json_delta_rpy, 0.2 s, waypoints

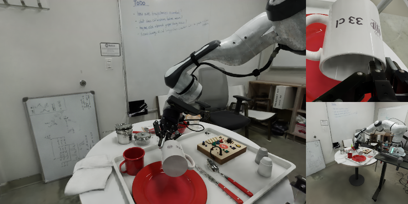R 547 221 142, -57 65 -50, 42 75 51, 7. Camera 127 485 445, 85 -46 -26, -48 -87 -3

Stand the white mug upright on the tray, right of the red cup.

{"arm": {"position": {"x": -0.3, "y": -1.2, "z": 0.2}, "rotation": {"roll": -0.3, "pitch": 0.2, "yaw": 1.1}, "grip": 0.00}}
